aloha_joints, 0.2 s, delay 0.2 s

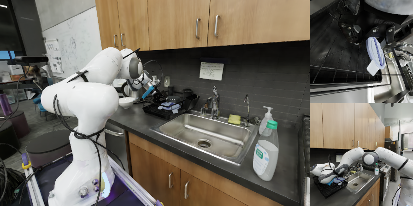R joints 31 62 3 -55 -45 101 39, 710 259 206, 22 -64 -74, 8 -74 66, 75. Camera -157 -500 597, 67 68 -31, 70 -71 -4
[0.539, 1.087, 0.055, -0.959, -0.792, 1.767, 0.674, 0.84]

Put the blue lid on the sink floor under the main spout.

[0.572, 0.965, 0.001, -1.145, -0.918, 1.798, 0.733, 0.83]
